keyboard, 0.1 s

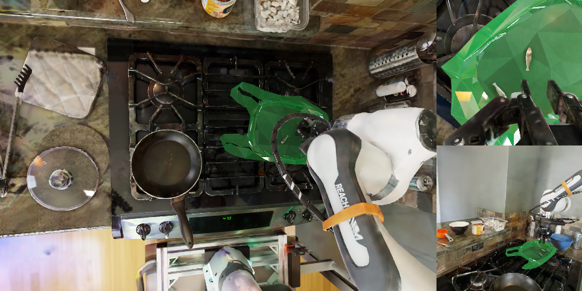R 391 625 19, -3 100 0, -72 -2 70, 26. Camera 770, 21 98 -1, 98 -21 0

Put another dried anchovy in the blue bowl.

> a2 f1 w1 x1
